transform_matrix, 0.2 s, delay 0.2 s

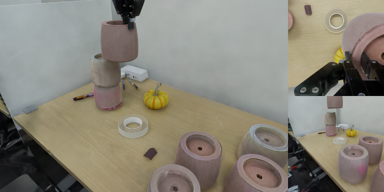R 591 75 427, -1 0 -100, 14 99 -1, 21. Camera 76 -368 556, 69 50 -52, 59 -81 0
matrix: -0.991 0.135 -0.009 0.591 0.135 0.991 -0.004 0.075 0.008 -0.005 -1.000 0.427; gripper: 0.021

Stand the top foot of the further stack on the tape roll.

matrix: -0.996 0.090 0.011 0.562 0.090 0.996 0.003 0.006 -0.010 0.004 -1.000 0.407; gripper: 0.000
